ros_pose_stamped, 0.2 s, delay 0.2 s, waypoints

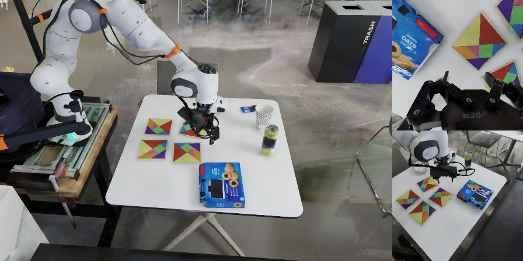R 613 -58 82, 0 0 -100, -70 71 0, 88. Camera 650 -979 920, -6 76 -65, 100 8 0
pose: {position: {x: 0.6127, y: -0.0584, z: 0.0820}, orientation: {x: 0.379, y: -0.925, z: 0.000, w: 0.002}}
gripper: {position: 0.0878}

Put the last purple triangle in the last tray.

pose: {position: {x: 0.6100, y: -0.0590, z: 0.0842}, orientation: {x: 0.372, y: -0.928, z: 0.001, w: 0.002}}
gripper: {position: 0.0880}
